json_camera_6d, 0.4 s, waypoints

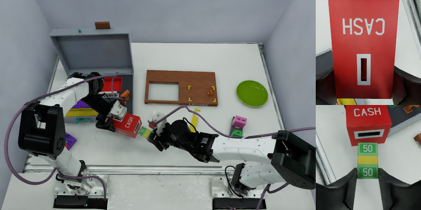R -22 117 893, -78 -17 60, 47 -78 40, 35. L -164 69 943, 65 57 51, -35 82 -46, 72. Camera 976, 0 -49 -87
{"right": {"position": [-0.022, 0.117, 0.893], "rotation": [-0.400, -0.598, -0.695, 0.474, -0.784, 0.401], "gripper": 0.035}, "left": {"position": [-0.164, 0.069, 0.943], "rotation": [0.676, -0.123, -0.726, -0.348, 0.816, -0.462], "gripper": 0.072}}

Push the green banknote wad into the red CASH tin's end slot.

{"right": {"position": [-0.027, 0.109, 0.886], "rotation": [-0.368, -0.607, -0.705, 0.491, -0.770, 0.407], "gripper": 0.022}, "left": {"position": [-0.164, 0.069, 0.942], "rotation": [0.676, -0.124, -0.726, -0.348, 0.815, -0.463], "gripper": 0.059}}
